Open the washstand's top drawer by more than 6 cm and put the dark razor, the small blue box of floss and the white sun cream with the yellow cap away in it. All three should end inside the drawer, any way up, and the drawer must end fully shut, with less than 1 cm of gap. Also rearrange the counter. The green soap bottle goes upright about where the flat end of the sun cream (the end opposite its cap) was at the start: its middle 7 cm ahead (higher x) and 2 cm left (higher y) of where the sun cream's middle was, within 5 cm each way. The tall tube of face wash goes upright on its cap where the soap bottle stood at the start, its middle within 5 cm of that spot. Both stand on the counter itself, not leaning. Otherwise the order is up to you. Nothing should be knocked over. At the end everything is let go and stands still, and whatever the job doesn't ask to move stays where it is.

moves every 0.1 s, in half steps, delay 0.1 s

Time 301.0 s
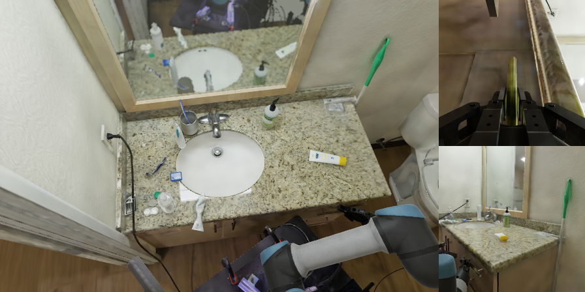C563 R635821336411502545499400503012

R500500477499492502513
R501500475499492502513
R501500484500494500513
R500500492
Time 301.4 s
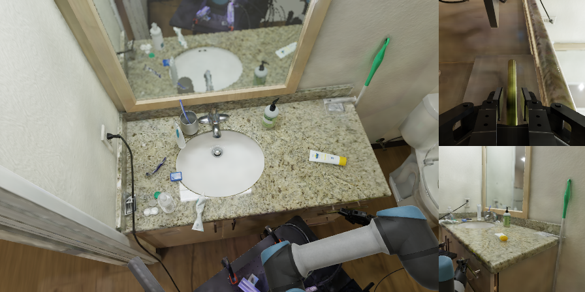C563 R635821332409501541500400503023

R501500498484498497500
R501500498470496497500
R501500498457494496500
R498500499457494496500
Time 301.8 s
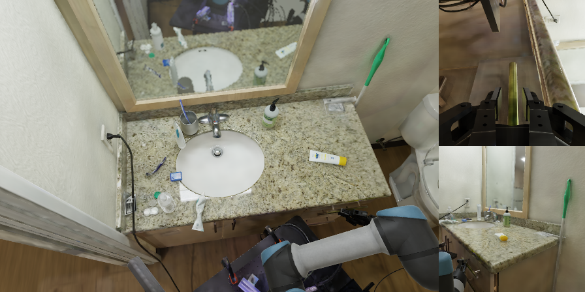C563 R635821331408508539498401515025

R496500499458498494500
R496498499460502493500
R498500499461508491500
R498500499462512489500
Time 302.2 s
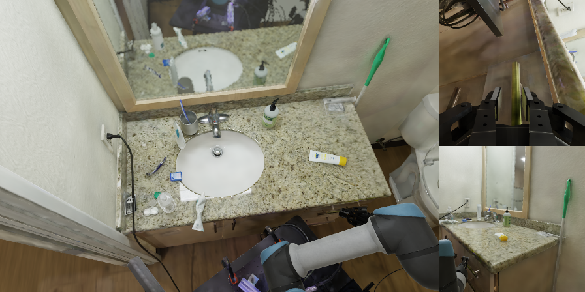C563 R636822331409521536494408540025

R501500498462516487500
R503500497465518484500
R506502493468518482500
R509504490470516483500
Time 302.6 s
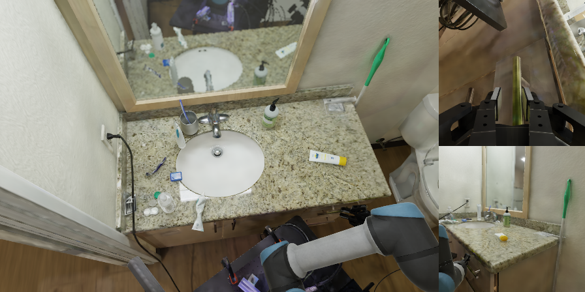C563 R637821331415537537492421560025

R515504486472514483500
R518502482471512485500
R521500479475510486500
R521500477476508489500
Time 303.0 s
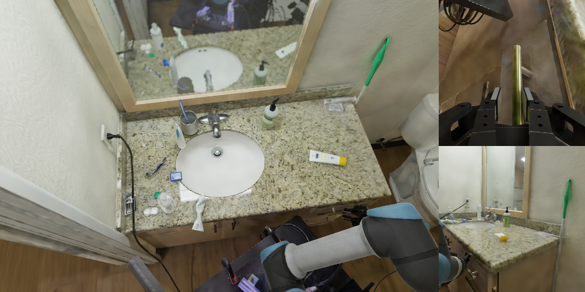C563 R639822329423553536490434574025

R522500475480506490500
R522500473481504492500
R517500478487502494500
R519500478491502495500
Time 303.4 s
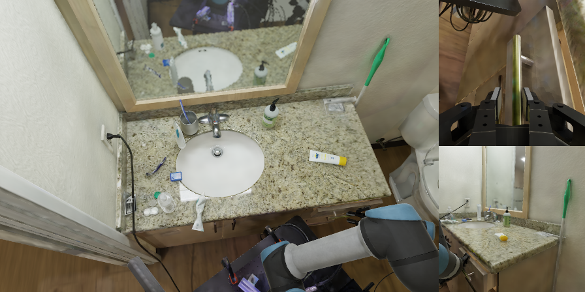C563 R643822325428561532489444582025

R523498480493502496500
R524498474493502496500
R526498474493502496500
R527498472495502496500
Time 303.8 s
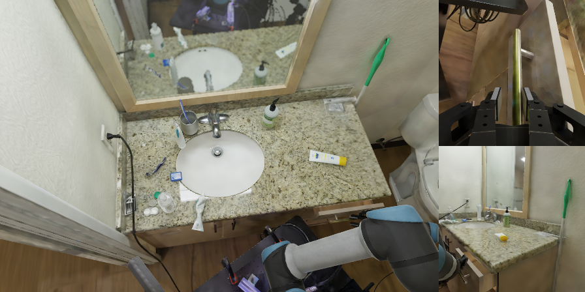C563 R646822321429564530489448585025

R529498473495502496500
R520498481
R518498480
R519498478497502495500
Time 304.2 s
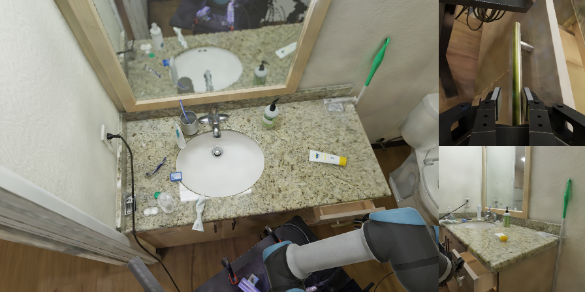C563 R650822317430565529489450586025

R524498469497502495500
R516498480
R511498476
R512498474499500498500
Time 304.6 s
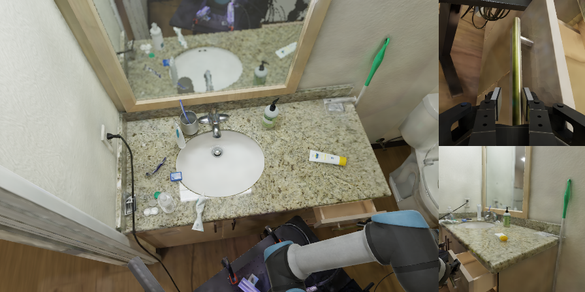C563 R652822313431567529489451587025

R514498467497502495500
R512498466
R510498465
R508498465499500498500
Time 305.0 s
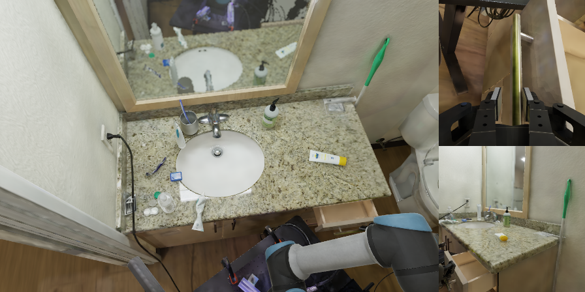C563 R655822308433569529488452587025

R505500474
R506488485
R510478493
R509480497
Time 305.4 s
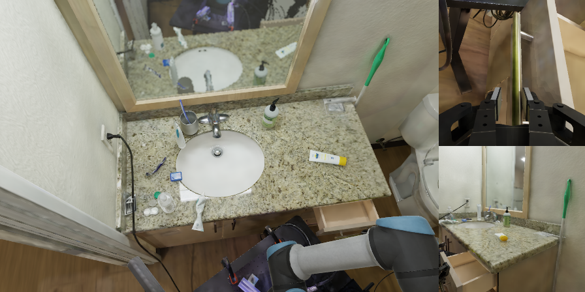C563 R656821305434569528488453587025

R507478498495500496505
R504474499493502496505
R504466499491502495505
R500468500490500497510
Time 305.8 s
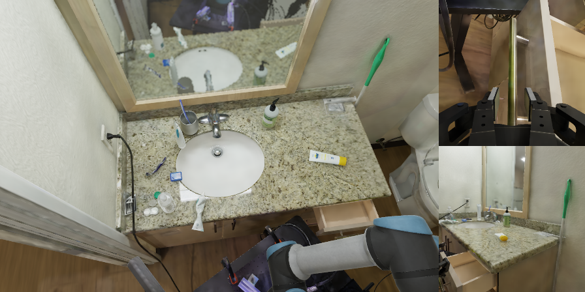C563 R657816304435571527488455589029

R499466502488500497510
R499464502488500497508
R501468502488500497500
R503468505488500497516
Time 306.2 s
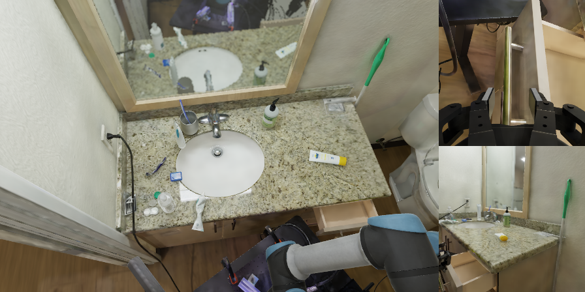C563 R656811304436573522488462592039

R502468507487500494516
R502464507485500494513
R502464507483500493500
R503474505488500497500
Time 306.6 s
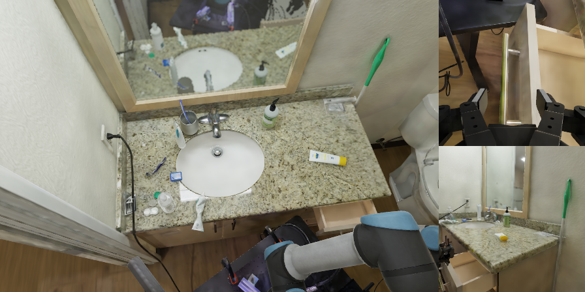C563 R656806305438577516487470594055

R505474506489500495517
R505470506489500495517
R504464507485500494515
R502464509485502495500
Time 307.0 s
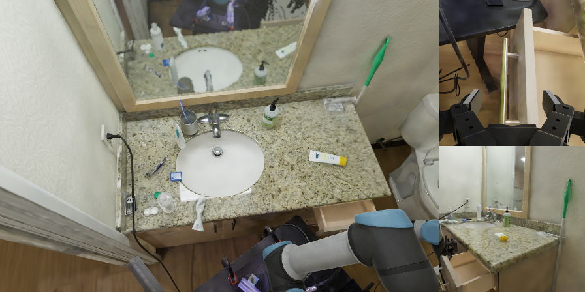C563 R656801305440579510487477597070

R502472507487500496500
R503482505493500496500
R504492501
R504496501
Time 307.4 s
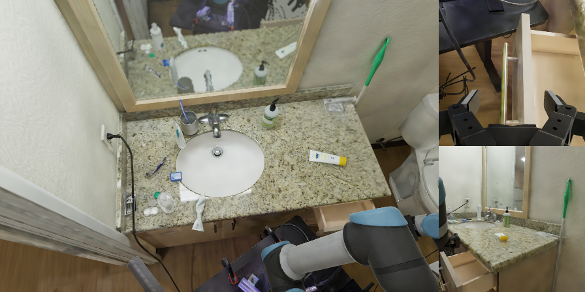C563 R656797306441581505487484598072

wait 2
R501496504502498501500
R500496515507490498500
R498494529514476494500
R496494543522464490500
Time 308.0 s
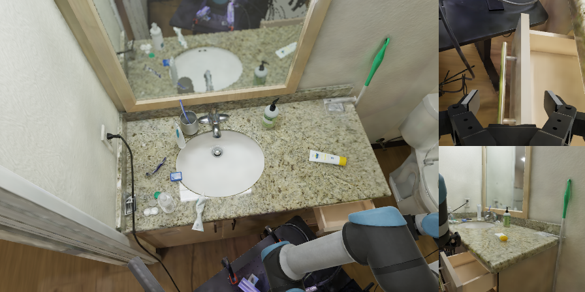C563 R656797308442581505483482597072

R493488552526452489500
R492486562529446486500
R490482570534438485500
R486482575536436485500
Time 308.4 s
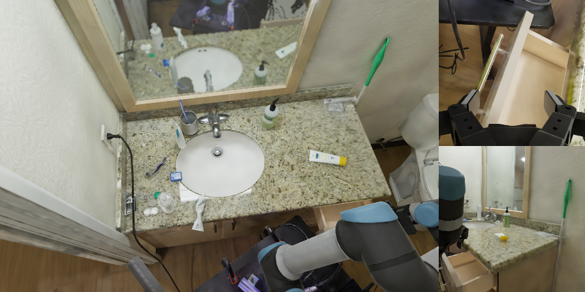C563 R655795317447585502454469583072

R484480575536434485500
R482480574531436486500
R482480570529438486500
R481480565526442489500
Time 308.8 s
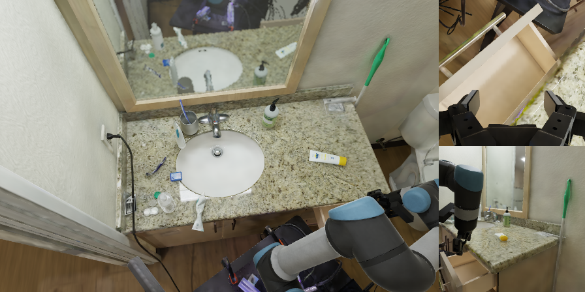C563 R651792330454589500423460550072

R484482556524452490500
R488486542519464493500
R492490527512478495500
R498494514505488497500
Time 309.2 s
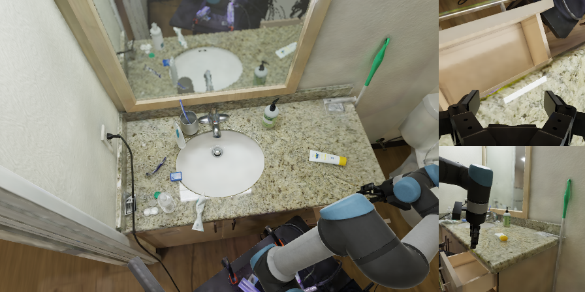C563 R648790339458591499411459521072

R500498506
hold
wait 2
R501498504502498501500
R500498513505490497500
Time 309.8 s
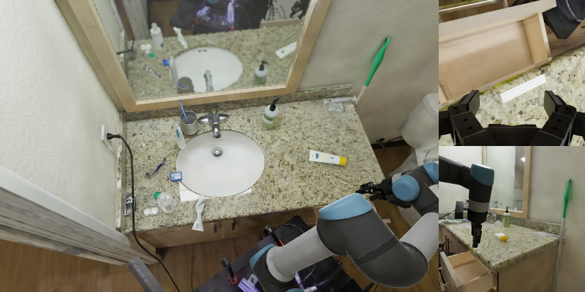C563 R648789340459591499410460517072

R500496523509478497500
R498494537514464494500
R497490547519454493500
R494490557524446490500
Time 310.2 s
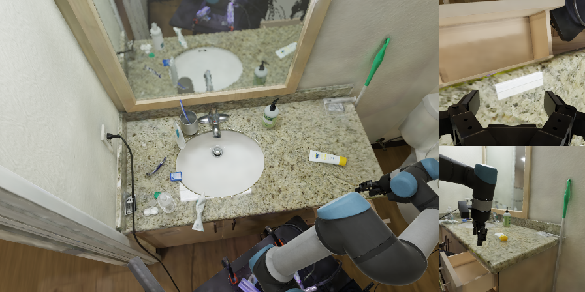C563 R648788345462592499408462501072

R492488564524440490500
R490486570526434489500
R486484575526430489500
R484484575527428487500
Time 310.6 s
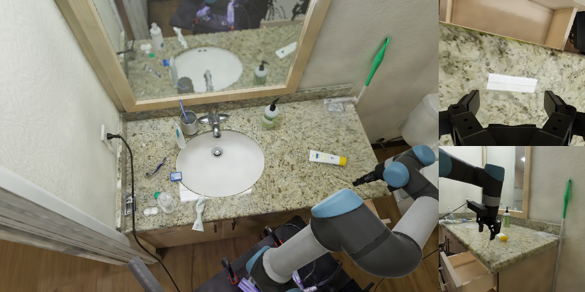C563 R646785356468595500413471460072

R479482577524428488500
R478482575524430488500
R477482570522432490500
R479484565520438489500
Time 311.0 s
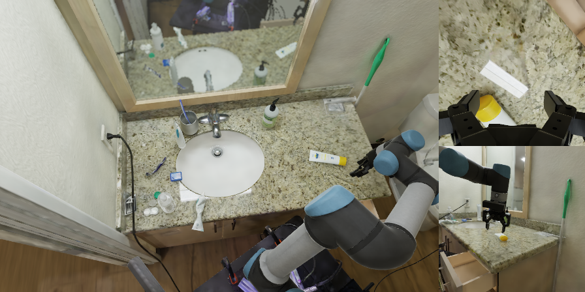C563 R642782370474597502439486422072

R479486556517446491500
R481488549515456492500
R485492535510466495500
R491494522506480495500
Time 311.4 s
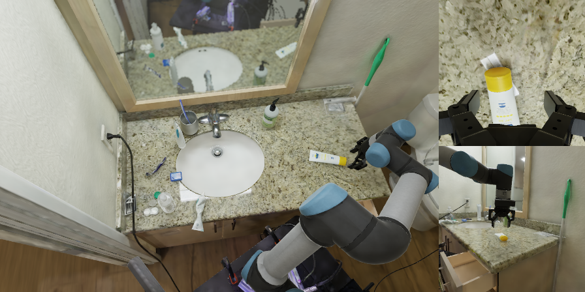C563 R638779380479598505467498406072

R497498510502492499500
hold
hold
hold
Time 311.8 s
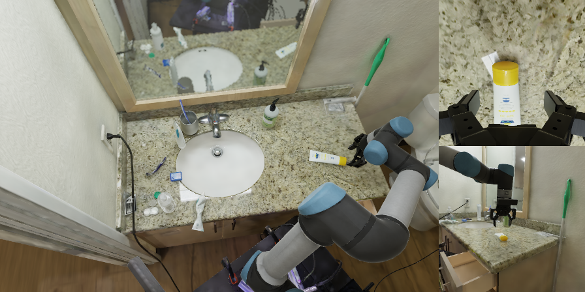C563 R638779382480598506473500404072

hold
R495540509
R481612523500498500500
R472640525
R475594514
R487532500
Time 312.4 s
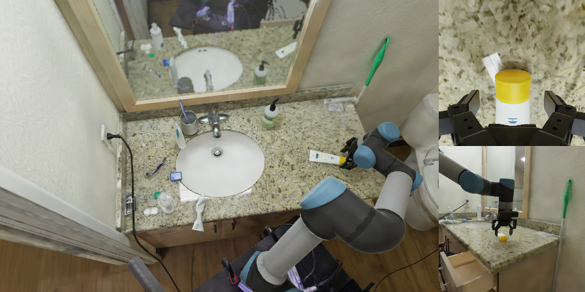C563 R635795385480598506474501403072

R495506496
R495506496
R495506496
R497504497
R497504497
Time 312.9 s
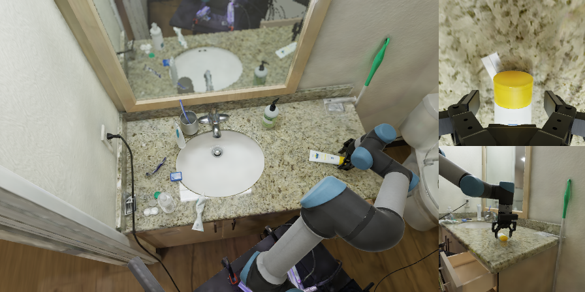C563 R634797385480598506474500404072

R498504499
hold
hold
hold
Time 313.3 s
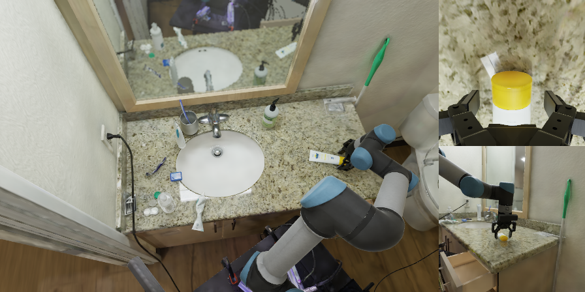C563 R634797385480598505474500404072

hold
R500498500500500500460
R502498501500500500460
R502498501500500500460
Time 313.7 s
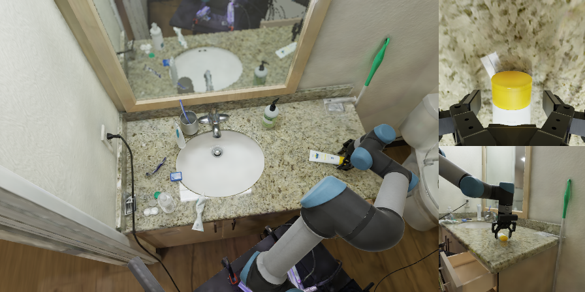C563 R634797385479598505474500404062

R502498501501500498460
R502498501501500498460
R502498501500500500460
R500498500500500500460
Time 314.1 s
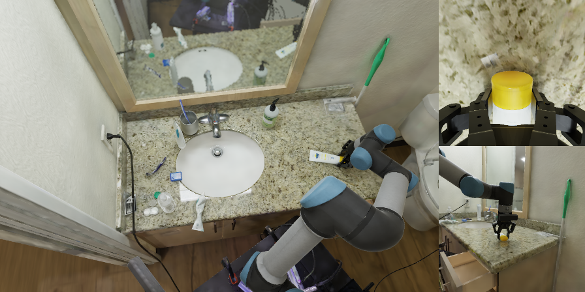C563 R634797385480598505474500404040

hold
R502488501
R501476498
R500466500
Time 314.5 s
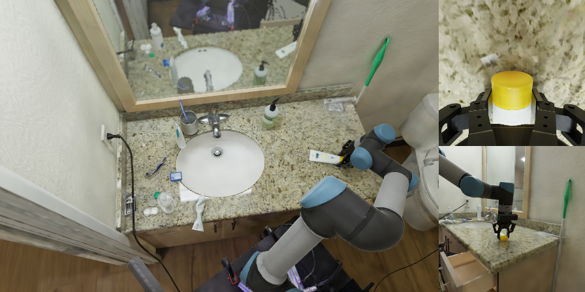C563 R634797385480598505474500404040

R502464501
R501462502
R503460503
R503472503
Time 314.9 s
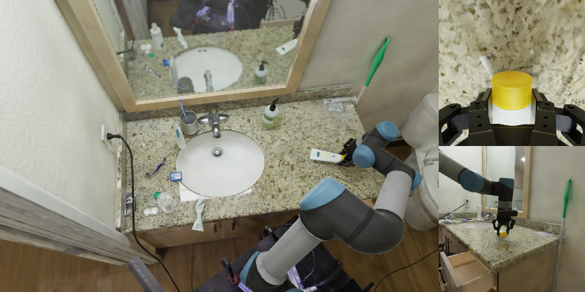C563 R634791385479598505474499404040

R503484503
R503492503
R502494501
R502494501
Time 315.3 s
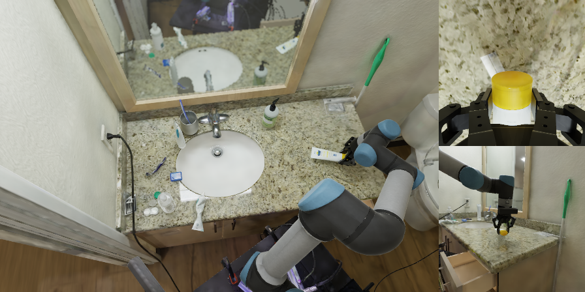C563 R634789385480598505474500404040

R502496501
hold
hold
R510496488498504499490
R533492453495518496490
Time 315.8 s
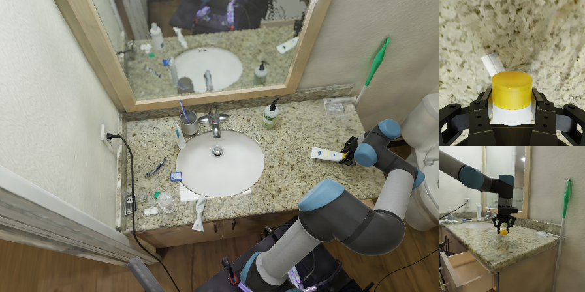C563 R634789385480598505473500404040

R562484402490540493490
R584482348485560487490
R592480308479576486490
R586482279478584483490
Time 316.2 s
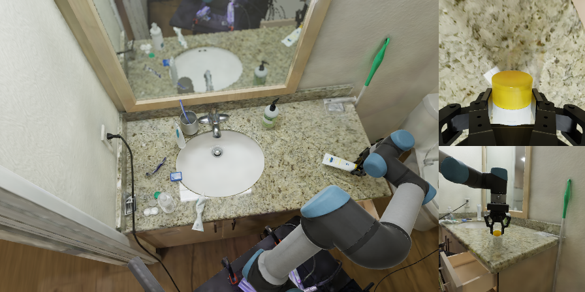C563 R646785366487599503449496414040

R569484266478590483490
R548488266478588481490
R526492283480584484490
R508496310484572485490
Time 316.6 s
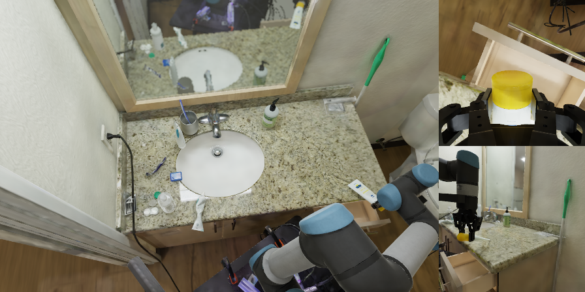C563 R658781325498600494411495454040

R495502353487558488490
R490504407492536493490
R492506458496516499490
R493506488
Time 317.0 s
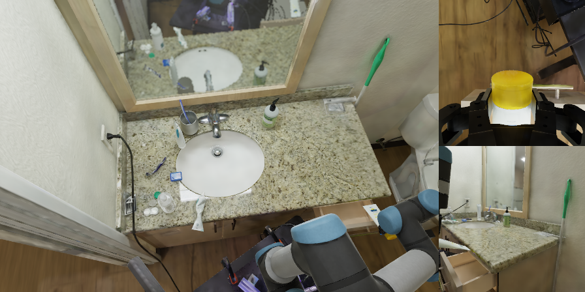C563 R659780301502599487401500486040

R495508496
R494508498
R494508498
R496506499
R498504499
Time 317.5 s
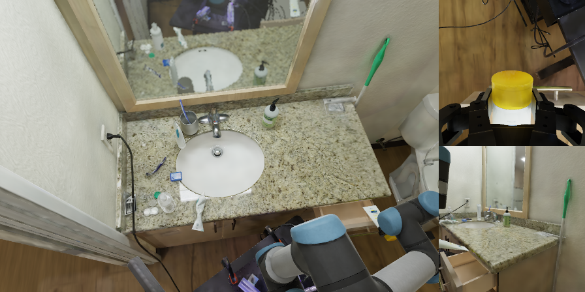C563 R659781301502599486401500486040

R498504499
hold
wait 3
R499504510490500499490
R498508520482500497490
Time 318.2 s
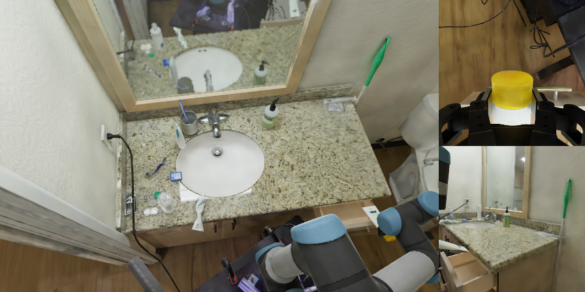C563 R658781300502599486401500486040

R498510529476500495490
R500506529476500495490
R499504531476500495490
R501504534476500495490
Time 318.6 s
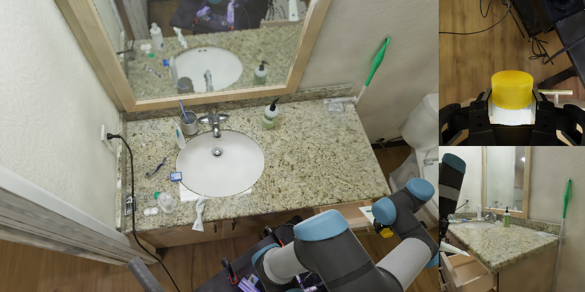C563 R657784304503596472401499487040

R501504534476500495490
R502502534476500495490
R503502532476500495490
R502502534476498495490
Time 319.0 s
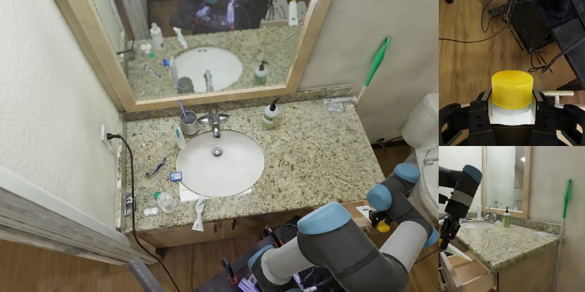C563 R656786309505590457401499487040

R502504534476498495490
R502504534478498496490
R502510530487500496490
R503514526492500498490
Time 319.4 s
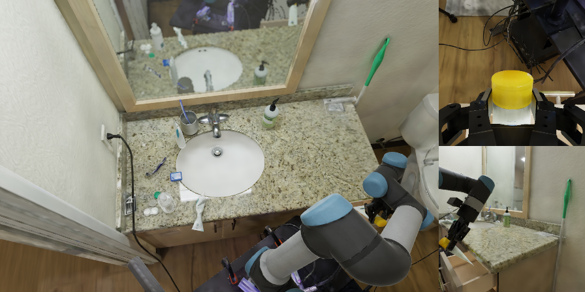C563 R656788314507583445401499487040

R502520521
R505522520501500498490
R505524518505498497490
R503524518506498500490
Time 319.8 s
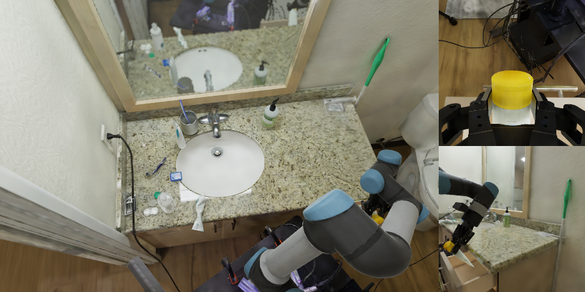C563 R656792317507582443401499487040

R499526516
R498528514504500501490
R498530514504500499490
R498530514506500500490
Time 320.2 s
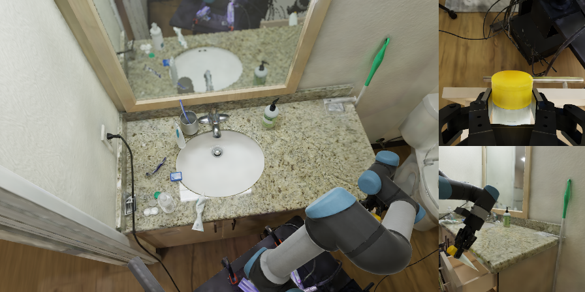C563 R656797320507584446401500487040

R498530514
R498530514506500502490
R496532513
R496532513506498502490
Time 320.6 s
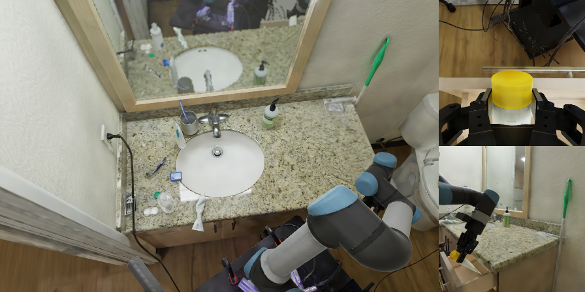C563 R656802322506586449401500487040

R497532512506498500490
R499530512508498500490
R499532512516500503490
R499532512522500504490
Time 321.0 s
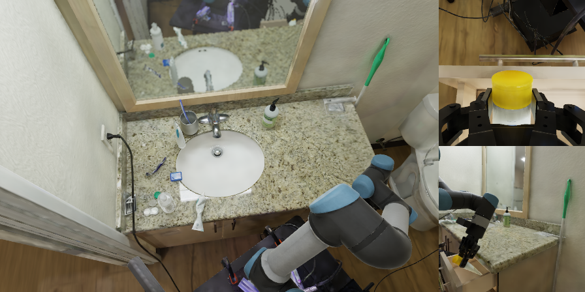C563 R655808324507588453401500487040

R497532512532500505490
R497530512536500504490
R499528512542500506490
R498528514543500504490
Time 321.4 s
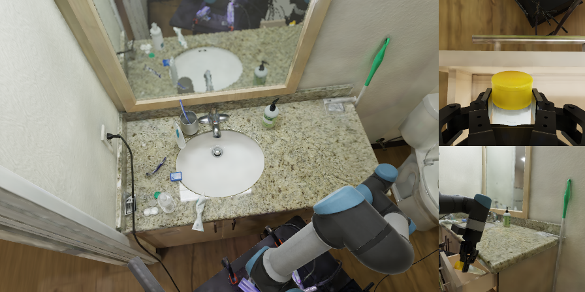C563 R655814326503596471401499487040

R500526515543498504490
R498528514541498504490
R500526513536498504490
R499526512532500505490
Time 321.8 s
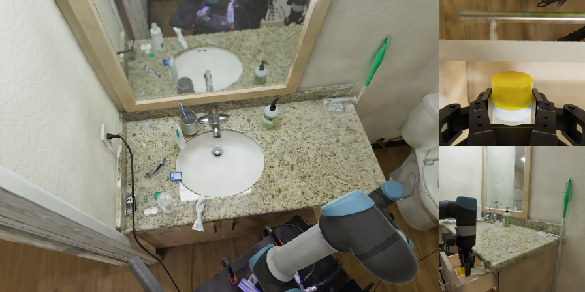C563 R654820329500600497401500486040

R499528512526500503490
R499530512520500502490
R499530512516500501490
R499530510516500503490
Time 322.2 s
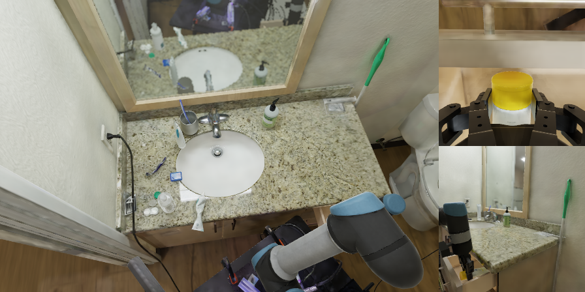C563 R654825331498599513401500487040

R498522506510500503514
R499516502504500501514
R500506500500500500514
R500502500500498500508
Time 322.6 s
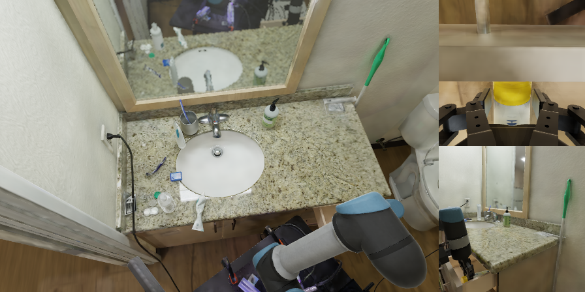C563 R654829332497598519401500487050

R500488500
R501476498496500499500
R502466499
R505464497
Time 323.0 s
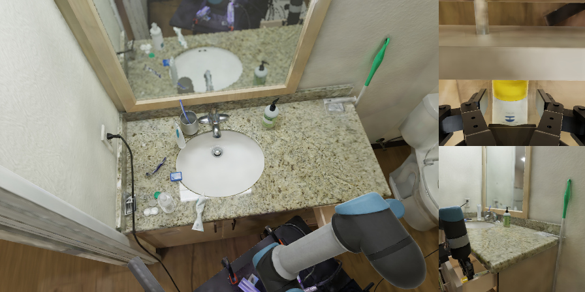C563 R653827331497598518401499487054

R506462500497498497500
R506464500
R506462500
R508460500498500499500
